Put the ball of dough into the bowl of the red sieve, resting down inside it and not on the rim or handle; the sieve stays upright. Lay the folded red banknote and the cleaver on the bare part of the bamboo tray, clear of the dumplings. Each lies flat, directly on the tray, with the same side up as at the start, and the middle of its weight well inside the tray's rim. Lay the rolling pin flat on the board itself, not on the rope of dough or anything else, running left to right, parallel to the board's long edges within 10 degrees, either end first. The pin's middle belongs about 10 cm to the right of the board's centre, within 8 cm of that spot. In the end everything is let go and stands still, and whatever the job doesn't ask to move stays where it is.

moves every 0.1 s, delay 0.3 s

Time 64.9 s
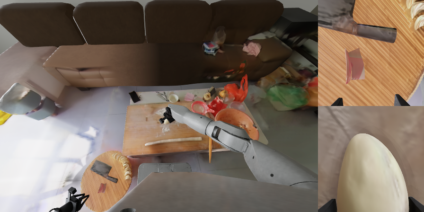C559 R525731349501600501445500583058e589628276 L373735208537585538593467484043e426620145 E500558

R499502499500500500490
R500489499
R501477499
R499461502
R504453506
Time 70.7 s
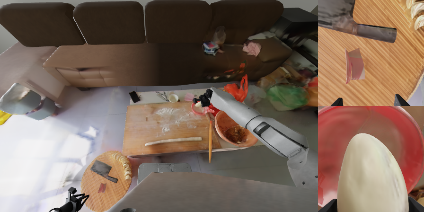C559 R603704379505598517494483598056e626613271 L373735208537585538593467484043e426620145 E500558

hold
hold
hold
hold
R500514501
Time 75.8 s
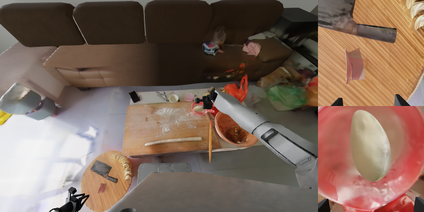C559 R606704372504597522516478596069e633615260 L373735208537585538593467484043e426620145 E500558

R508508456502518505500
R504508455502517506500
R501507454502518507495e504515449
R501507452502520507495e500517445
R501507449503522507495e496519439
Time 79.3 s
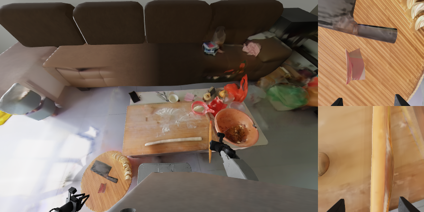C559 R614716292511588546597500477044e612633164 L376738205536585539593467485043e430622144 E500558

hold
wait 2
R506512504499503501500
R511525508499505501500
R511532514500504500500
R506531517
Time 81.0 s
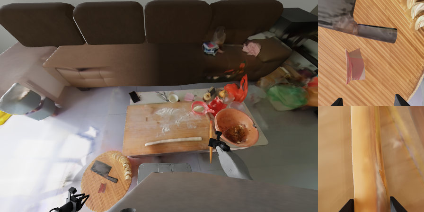C559 R620733300515588545596499472028e611639177 L376738205536585539593467485043e430622144 E500558

R501499499499500500472
R489495507
R478490515
R476469517
R478450516
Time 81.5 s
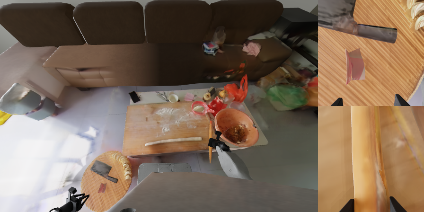C559 R620733300515588545596498472028e610640177 L376738205536585539593467485043e430622144 E500558

R489450511
R497459506
R498480499e510494496
R498495497e511494497
R500499498
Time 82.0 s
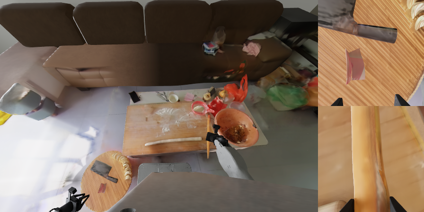C559 R611716308514588546596500472028e607641178 L376738205536585539593467485043e430622144 E500558

R505498499
R503498499
R502498499
hold
hold
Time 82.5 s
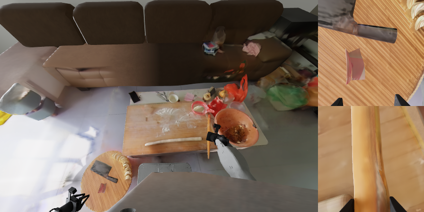C559 R609714307513588545596501472028e609640177 L376738205536585539593467485043e430622144 E500558

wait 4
R495499504500495500490
R489498507500489500490
R485496511500483500490e542486515
R485494514500481499490e549482521
R485492519501479498490e551481528
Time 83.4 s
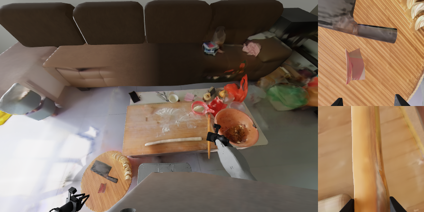C559 R608714307511588545597500476028e612639178 L376738205536585539593467485043e430622144 E500558

R485490522502478498490e548480532
R486490521501478499490
R487491520501479499490
R488492520501480498490
R486493520501481498490e530482539
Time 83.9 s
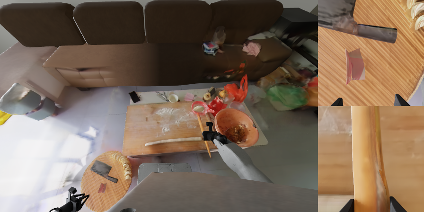C559 R596713312493589546599501513028e632631189 L376738205536585539593467485043e430622144 E500558

R485493521501481499490e527482541
R488491523502480499490
R490491526503481498490
R487493524502481499490
R484494523502481500490
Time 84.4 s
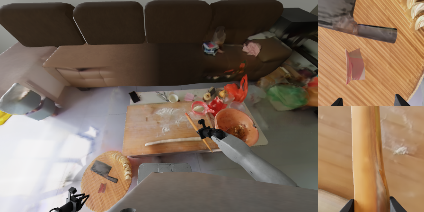C559 R586712316478589540589502545028e644625204 L376738205536585539593467485043e430622144 E500558

R484495523502481499490
R485495524502481499490
R484495525502481500490
R484496524502481500490
R483497524502481499490
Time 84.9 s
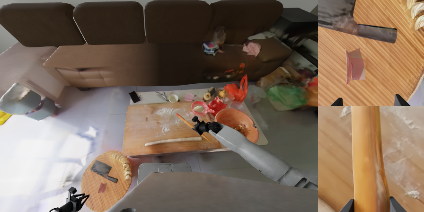C559 R577712323465588531568501574028e648621221 L376738205536585539593467485043e430622144 E500558

R481498524502481500490
R477498524501481501490
R477498523501481500490
R478498524502481500490
R477499523502481500490
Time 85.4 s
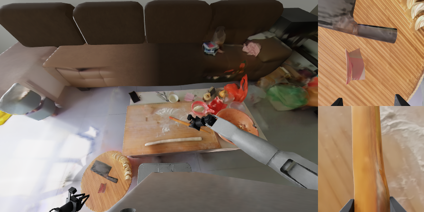C559 R569714330456589515534501594028e644620238 L376738205536585539593467485043e430622144 E500558

R477501522501481501490
R479512520501484501490
R482519518501487500490
R486519511500491500490
R490517506500496500490
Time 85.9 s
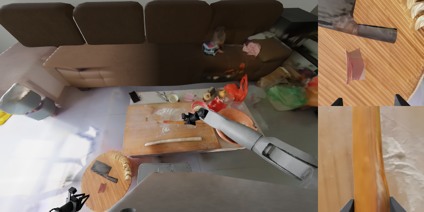C559 R559718338453588500500500600028e635622253 L376738205536585539593467485043e430622144 E500558

R495515504
R498513503
R500512502
R499510501
R498507501
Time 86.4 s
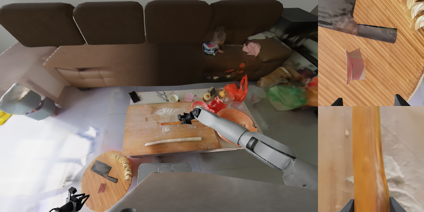C559 R555728340453588497492500600028e626625259 L376738205536585539593467485043e430622144 E500558

R496505500
R496505500
R497507500
R498508501
R498504501
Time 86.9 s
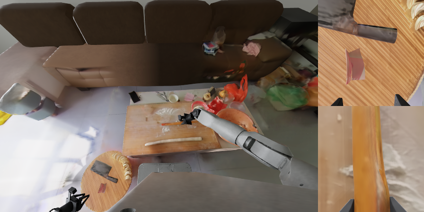C559 R556731340454588497492499600028e624627259 L376738205536585539593467485043e430622144 E500558

R497501501
R498500500
R498499500
hold
hold
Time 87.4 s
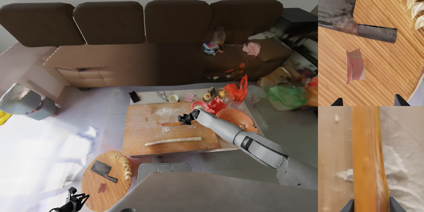C559 R556733340453588497492499600028e622627260 L376738205536585539593467485043e430622144 E500558

R499500500499500500520
R499500500499499500520
R499499500500500500518
R499498501
hold
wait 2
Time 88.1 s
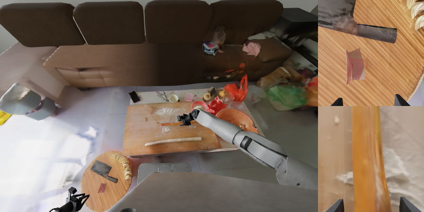C559 R555734340453588497492500600046e622627260 L376738205536585539593467485043e430622144 E500558

R507484500
R512469500
R513451502
R513443504
R508437504
R503435504
R502446503
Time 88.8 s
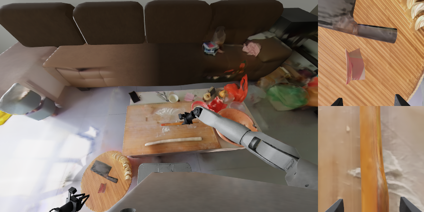C559 R557718340453588496492500600046e631622258 L376738205536585539593467485043e430622144 E500558

R502456502
R503477501
R502492500
hold
hold
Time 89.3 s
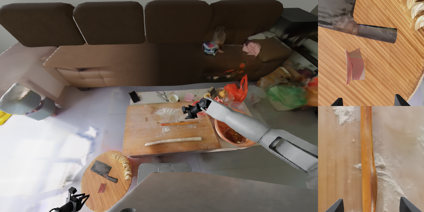C559 R557695341453588497492499600046e641614257 L376738205536585539593467485043e430622144 E500558

hold
hold
hold
hold
hold
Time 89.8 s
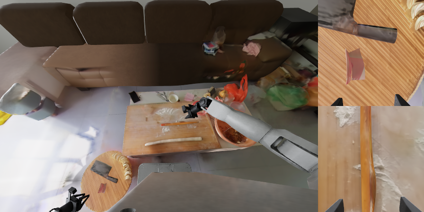C559 R557694342453588498492499600046e641614257 L376738205536585539593467485043e430622144 E500558

hold
hold
hold
hold
hold
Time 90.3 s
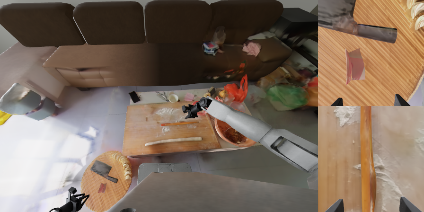C559 R557694342453588497492499600046e641614257 L376738205536585539593467485043e430622144 E500558

hold
hold
hold
hold
hold
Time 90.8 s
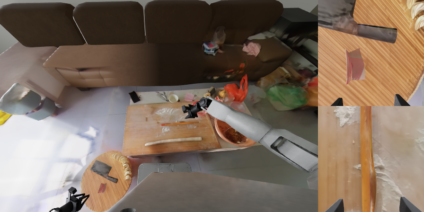C559 R557694342453588497492499600046e641614257 L376738205536585539593467485043e430622144 E500558

done
